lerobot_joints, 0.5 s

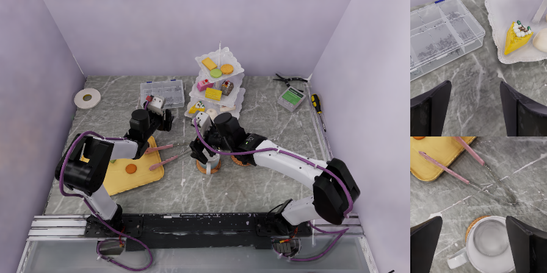R joints 45 81 53 -7 -15 -9, 253 6 152, 38 75 -55, 89 -46 -2, 81. L joints -19 98 38 45 5 1, 430 141 107, 89 -40 -23, -41 -91 0, 60. Camera -183 4 944, 52 -3 -86, -1 -100 2
{"right_j1.pos": 45.1, "right_j2.pos": 80.6, "right_j3.pos": 53.3, "right_j4.pos": -7.3, "right_j5.pos": -14.8, "right_j6.pos": -8.7, "right_grip.pos": 90, "left_j1.pos": -18.9, "left_j2.pos": 97.8, "left_j3.pos": 38.5, "left_j4.pos": 45.3, "left_j5.pos": 4.9, "left_j6.pos": 1.3, "left_grip.pos": 67}

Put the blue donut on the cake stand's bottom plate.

{"right_j1.pos": 55.3, "right_j2.pos": 108.9, "right_j3.pos": 81.8, "right_j4.pos": -3.8, "right_j5.pos": -9.9, "right_j6.pos": -5.1, "right_grip.pos": 91, "left_j1.pos": 7.6, "left_j2.pos": 75.3, "left_j3.pos": 38.9, "left_j4.pos": 4.3, "left_j5.pos": 20.5, "left_j6.pos": 11.4, "left_grip.pos": 67}
